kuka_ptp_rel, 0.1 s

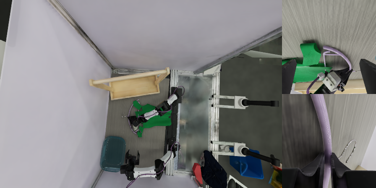R joints 37 137 93 3 15 -71, 517 -3 17, 73 25 -64, 65 8 76, 10. L joints 11 132 128 -88 9 -79, 434 328 124, -1 -16 -99, 100 0 -1, 88. Camera 388 -219 1258, 0 -6 -100, -100 -7 0

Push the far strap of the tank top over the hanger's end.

R: PTP_REL {A1 -0.06, A2 -0.51, A3 -0.90, A4 0.47, A5 -0.17, A6 -0.13}
R: GRIP(0.3)
L: GRIP(89.0)
